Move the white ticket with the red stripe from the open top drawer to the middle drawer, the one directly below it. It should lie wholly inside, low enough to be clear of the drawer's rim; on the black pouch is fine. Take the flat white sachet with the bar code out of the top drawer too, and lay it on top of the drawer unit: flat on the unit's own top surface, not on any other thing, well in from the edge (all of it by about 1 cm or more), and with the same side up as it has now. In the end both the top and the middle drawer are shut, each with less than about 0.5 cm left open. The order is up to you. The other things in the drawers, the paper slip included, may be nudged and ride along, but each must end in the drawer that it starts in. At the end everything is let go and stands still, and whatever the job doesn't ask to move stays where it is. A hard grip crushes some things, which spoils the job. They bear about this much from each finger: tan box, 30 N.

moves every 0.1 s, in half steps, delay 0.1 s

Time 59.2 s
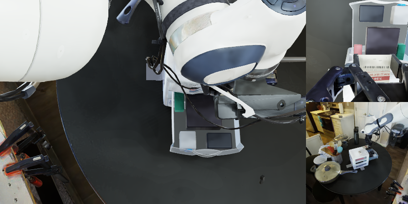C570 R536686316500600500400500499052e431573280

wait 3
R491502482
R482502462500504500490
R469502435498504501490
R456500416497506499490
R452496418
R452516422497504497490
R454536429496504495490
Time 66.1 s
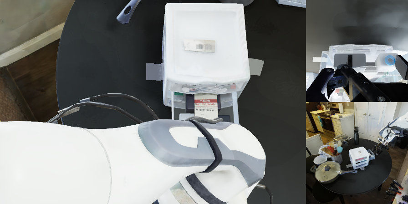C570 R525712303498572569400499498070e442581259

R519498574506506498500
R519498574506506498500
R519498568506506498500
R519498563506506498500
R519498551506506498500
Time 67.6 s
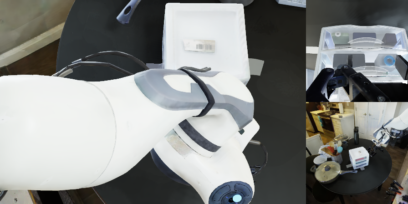C570 R525712323498573569400499498070e443581265

R523496521506506498500
R523496521506506498500
R523496521506506498500
R520496520506504498500
R518498513
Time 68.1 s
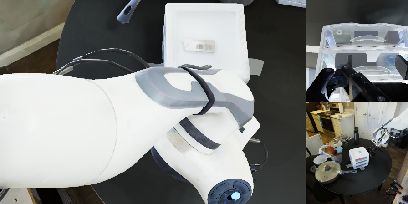C570 R526712324500572569400500500070e444581265

R512500508
R505498509
R503498509
R503496509
R501496508
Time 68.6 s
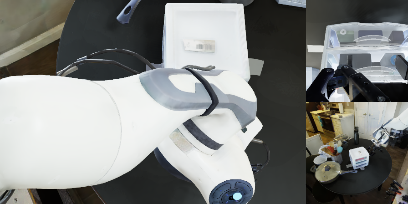C570 R527712324500572570400500501070e444582265

R501496508
R501496508
R501496508
R501496508
R501496508
R501496508
R501480487503498501520
R502462465503498501520
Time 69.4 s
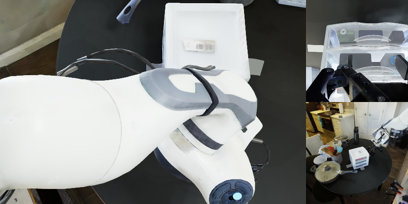C570 R527712325501572570400500501071e444582265

R501438434503500501517
R494420398501500502507
R484422389
R474430395495498504500
R466456425493496505500
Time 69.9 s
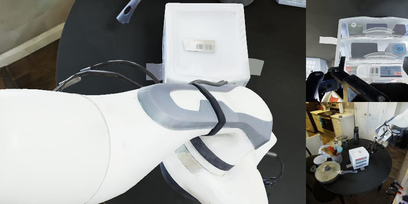C570 R532702316503568573400502502089e441580262

R460478451491496505500
R457494469492496507500
R458500473492496507500
R460500472492496507500
R462498472492496507500
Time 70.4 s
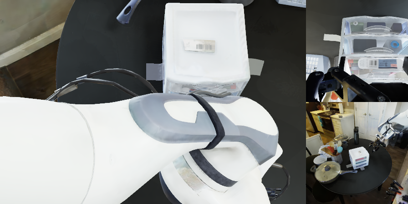C570 R532699312503568573400503502089e438577261

R467496474493496505500
R478494481495498504500
R488494490
R494498496
hold
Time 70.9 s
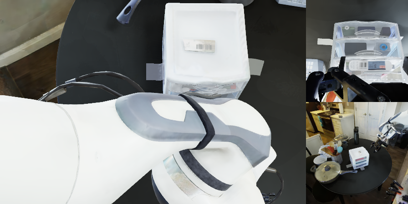C570 R527698308500571571400500500089e436575261

R503504503
R505504502
R505504502
R505504502
R505504502
R505504502
R505504502
R507504502
R506504500
R506502500
R506502500
R506500500
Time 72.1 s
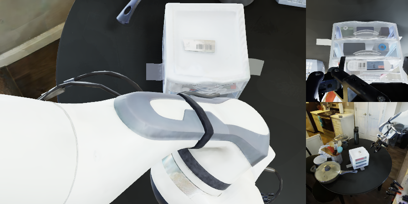C570 R527698309500571571400499500089e436575261

R504500500
hold
hold
hold
hold
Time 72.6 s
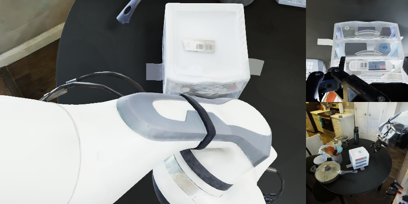C570 R528698309500571571400500500089e436576261

hold
hold
hold
hold
hold
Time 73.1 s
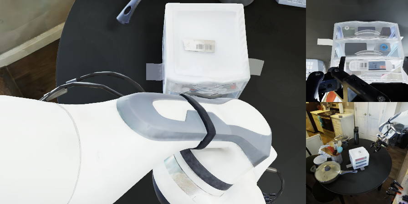C570 R528698309500571571400500500089e436576261

hold
hold
hold
hold
hold
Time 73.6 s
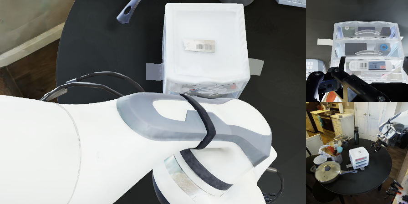C570 R528698309500571571400500500089e436576261

done
